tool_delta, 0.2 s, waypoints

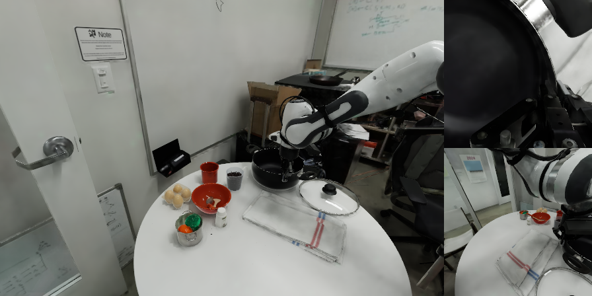R 276 543 766, 0 100 -1, -1 -1 -100, 7. Camera 627, 1 46 89, 100 -1 0

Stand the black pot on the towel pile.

R497496502501499500493
